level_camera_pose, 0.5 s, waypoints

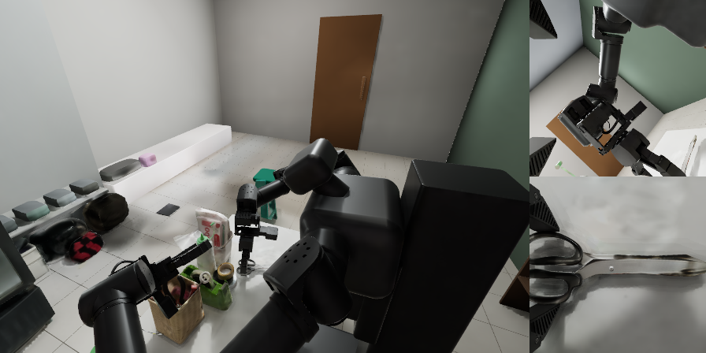R -85 826 768, -8 100 0, -6 0 -100, 85. L -178 527 591, 69 -4 73, -54 64 54, 108. Camera 836, 0 45 89, 100 0 0
R479707442492600500494500400085 L455632398569496573446564554108

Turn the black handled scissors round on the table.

R496706420492600498541501409054
